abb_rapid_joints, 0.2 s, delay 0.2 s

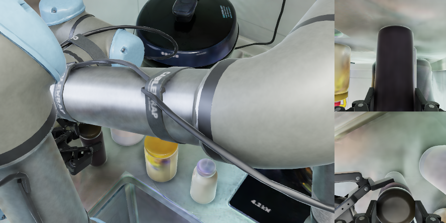R joints -38 -105 -101 -65 91 26, 449 156 134, 1 0 -100, 44 -90 1, 52. L joints -38 -96 -151 -57 20 -55, 445 158 90, 63 -71 -31, 75 67 -1, 53. Camera -119 -4 799, 67 -2 -74, -3 -100 0
T_ROB_R: MoveAbsJ [-37.9,-105.3,-100.5,-64.7,91.1,26.2], vmax, fine, tool0;
T_ROB_R: g_MoveTo 52.4;
T_ROB_L: MoveAbsJ [-37.7,-96.0,-150.9,-56.7,20.1,-55.3], vmax, fine, tool0;
T_ROB_L: g_MoveTo 52.6;

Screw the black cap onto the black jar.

T_ROB_R: MoveAbsJ [-37.9,-105.4,-101.1,-64.1,91.5,44.8], vmax, fine, tool0;
T_ROB_R: g_MoveTo 12.5;
T_ROB_L: g_MoveTo 12.8;
